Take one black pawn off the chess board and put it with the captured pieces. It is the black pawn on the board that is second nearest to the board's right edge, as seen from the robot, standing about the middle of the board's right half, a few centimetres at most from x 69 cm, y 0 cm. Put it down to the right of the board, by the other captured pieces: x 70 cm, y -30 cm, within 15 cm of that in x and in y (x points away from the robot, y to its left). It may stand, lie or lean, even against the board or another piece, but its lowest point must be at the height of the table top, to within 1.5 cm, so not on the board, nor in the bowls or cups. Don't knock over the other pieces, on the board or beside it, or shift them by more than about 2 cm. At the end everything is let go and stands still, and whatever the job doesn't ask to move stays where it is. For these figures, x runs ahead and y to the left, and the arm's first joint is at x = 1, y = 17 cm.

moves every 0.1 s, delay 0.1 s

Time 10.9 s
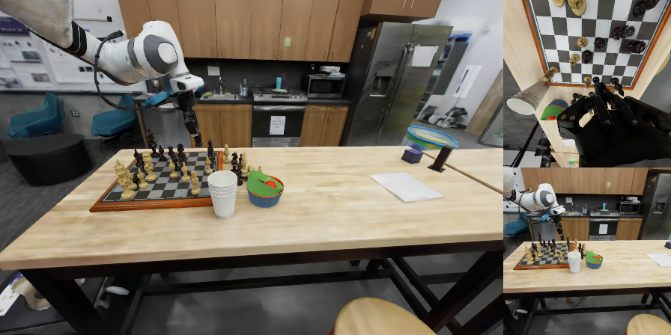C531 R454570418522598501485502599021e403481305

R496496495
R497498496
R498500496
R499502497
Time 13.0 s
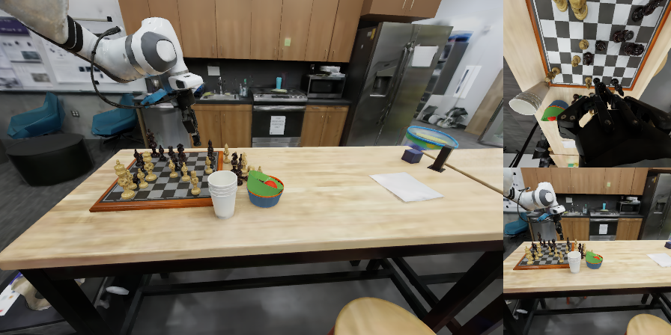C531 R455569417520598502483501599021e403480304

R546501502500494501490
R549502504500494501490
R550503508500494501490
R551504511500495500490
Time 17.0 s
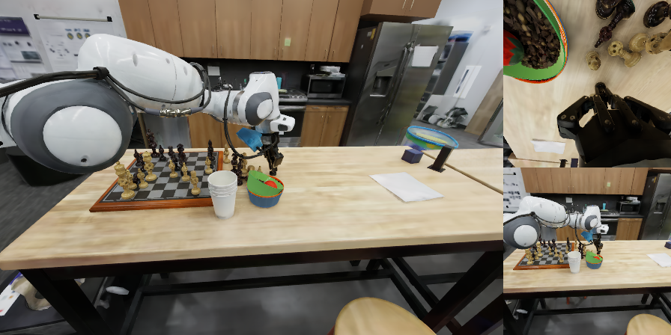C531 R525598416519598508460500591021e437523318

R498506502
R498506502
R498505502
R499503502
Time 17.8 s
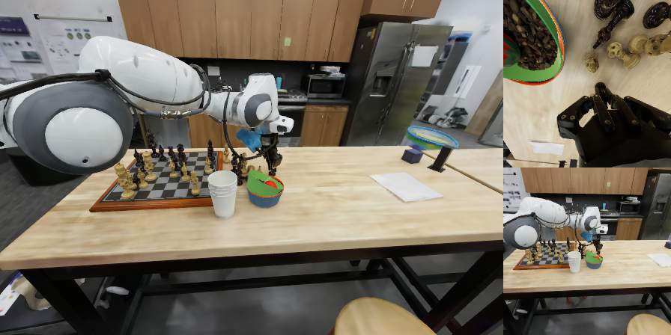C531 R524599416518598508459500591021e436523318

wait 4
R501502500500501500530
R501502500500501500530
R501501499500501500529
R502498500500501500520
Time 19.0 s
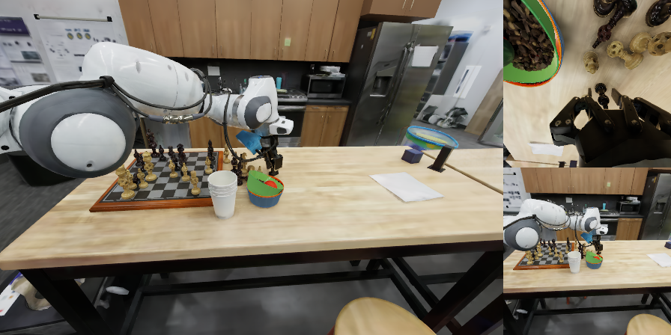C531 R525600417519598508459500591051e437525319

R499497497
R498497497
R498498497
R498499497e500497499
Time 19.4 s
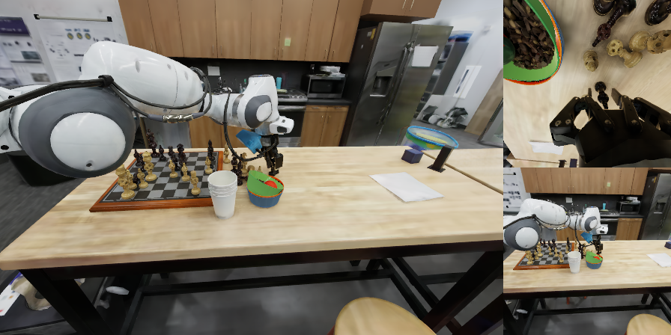C531 R525600417519598509459500591051e437525319

R498500497
R498495497
R498488498
R498475499
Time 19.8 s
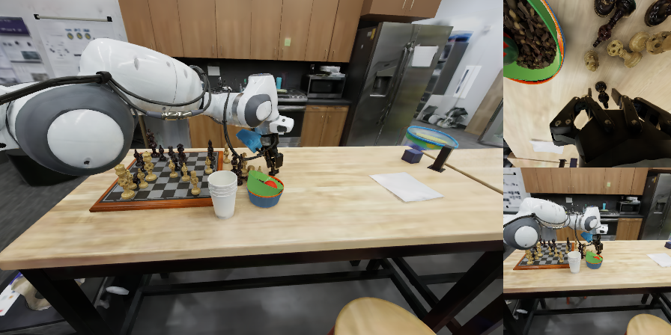C531 R525599417520598508459500591051e436523318

R498464498
R494450495
R492440493
R490439492e495480495
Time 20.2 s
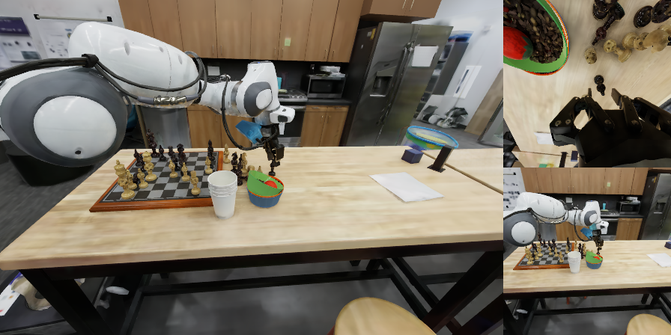C531 R525586416520597509460500592051e435518317

R488443491e494480494
R490463494
R491483496498499502500e499497500
R493499498498499503500
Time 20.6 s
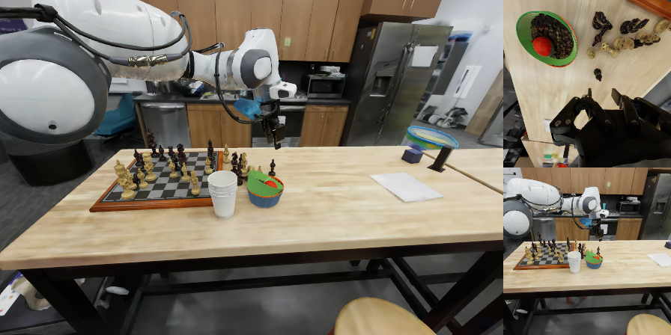C531 R524570414521597509460500592051e434512315

R494507500498499502500
R495507501
R496505502
R497504502
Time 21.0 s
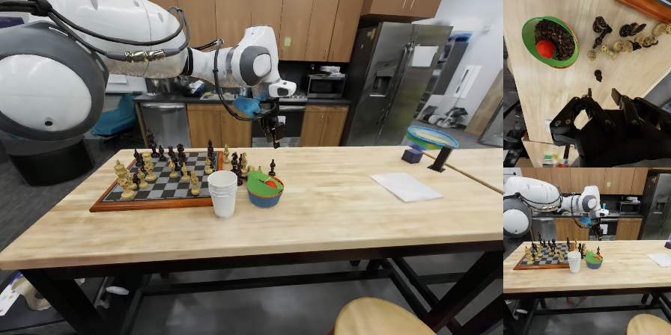C531 R522571414519598508460501592051e433511315

R499502502
R501501502
R502501502
R503500502
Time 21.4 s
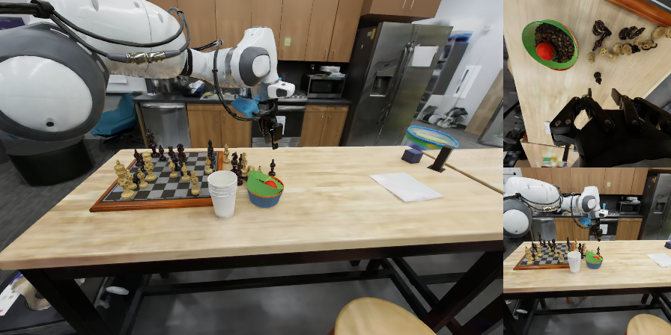C531 R521572414519598507460501592051e433512315

R503499502
R502499502
R502499501
hold
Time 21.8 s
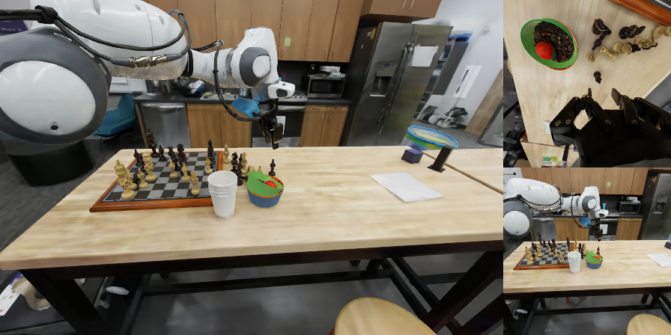C531 R522572414519598507460501592051e434512316

hold
hold
hold
hold
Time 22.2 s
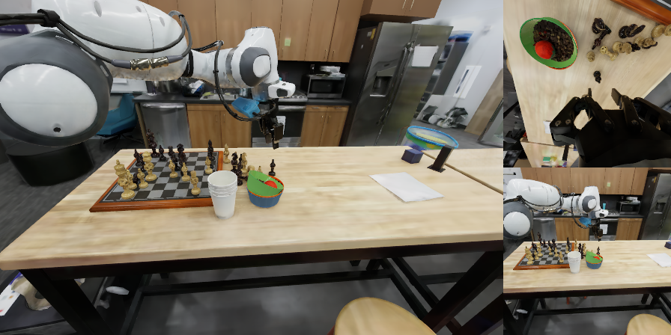C531 R522572415519598508460501592051e434513316

hold
hold
hold
hold
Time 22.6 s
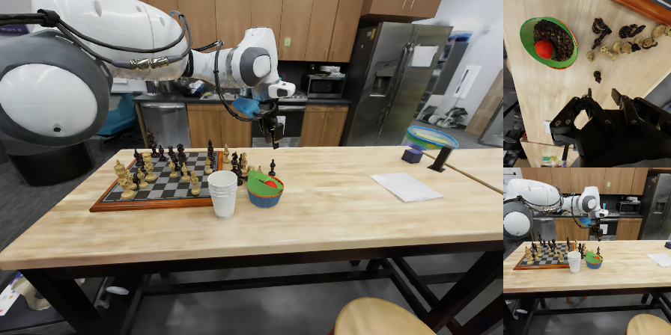C531 R522572414519598508460501591051e434513316

hold
hold
hold
hold
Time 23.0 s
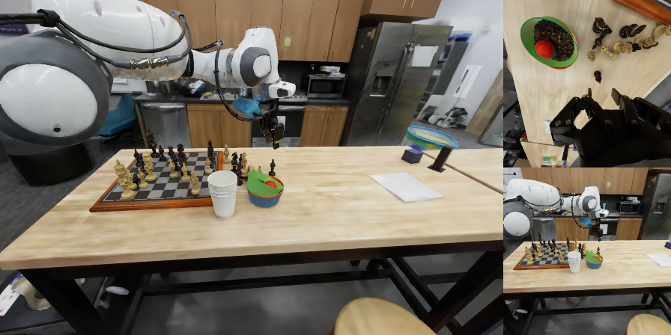C531 R522572414519598508460501591051e434513316

hold
hold
hold
hold
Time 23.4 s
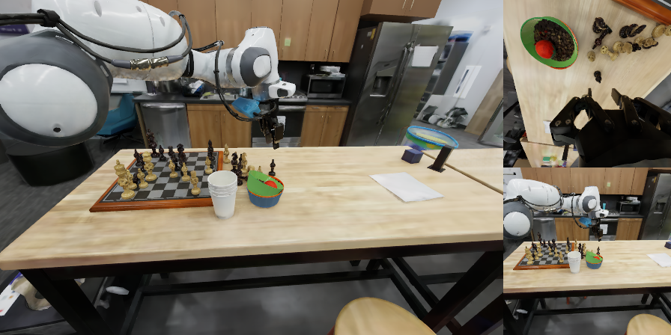C531 R522572414519598508460501591051e434513316

done
